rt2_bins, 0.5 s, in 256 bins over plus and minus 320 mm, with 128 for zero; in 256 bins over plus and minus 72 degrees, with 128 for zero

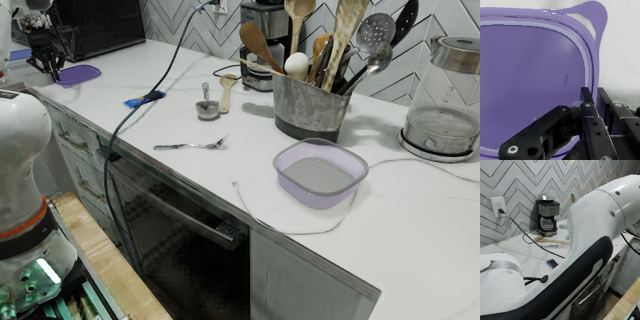R 279 675 16, 0 0 -100, -99 -13 0, 11. Camera 33 -603 430, 54 61 -58, 74 -67 -2

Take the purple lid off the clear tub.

0 128 127 131 128 128 128 57
